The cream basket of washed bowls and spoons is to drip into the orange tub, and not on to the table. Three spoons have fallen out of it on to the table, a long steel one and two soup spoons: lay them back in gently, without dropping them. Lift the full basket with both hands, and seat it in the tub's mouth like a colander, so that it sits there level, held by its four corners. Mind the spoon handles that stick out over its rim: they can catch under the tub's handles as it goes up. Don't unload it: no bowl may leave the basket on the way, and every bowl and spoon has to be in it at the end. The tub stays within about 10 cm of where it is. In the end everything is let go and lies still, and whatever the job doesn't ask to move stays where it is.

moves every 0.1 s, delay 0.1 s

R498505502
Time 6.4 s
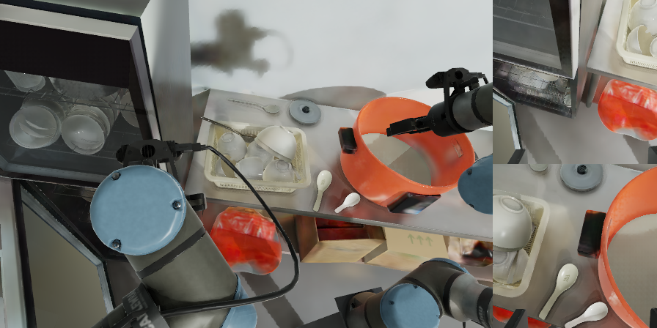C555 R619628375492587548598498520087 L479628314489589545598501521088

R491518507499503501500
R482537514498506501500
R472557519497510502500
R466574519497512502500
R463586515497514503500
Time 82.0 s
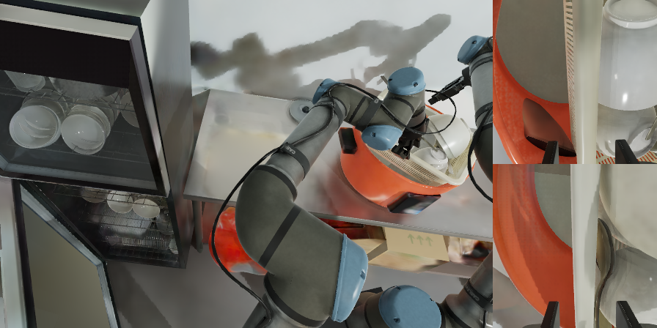C555 R693660448463592514432484428045 L653663387556583504562455565046

R504491499 L493489500
R502497500 L497495500
L499498501
L499498501
L499498501
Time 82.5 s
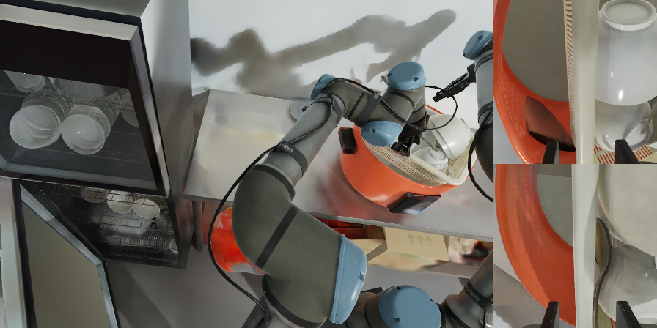C555 R694657447463592514432484428045 L651660387556583504562455565046

L499498501
hold
hold
hold
hold
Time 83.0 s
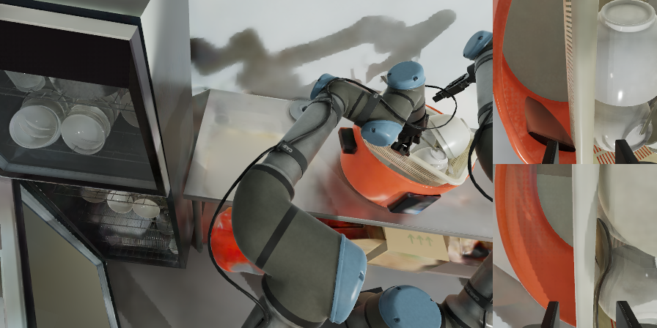C555 R694657447463592514432484428045 L651659387556583504562455565046

hold
hold
hold
hold
hold
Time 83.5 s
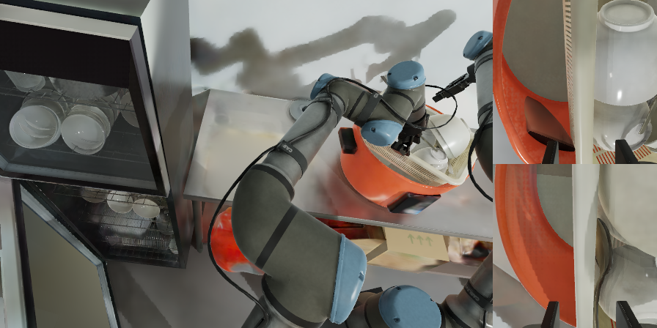C555 R694658447463592514432484428045 L651659387556583504562455565046

done
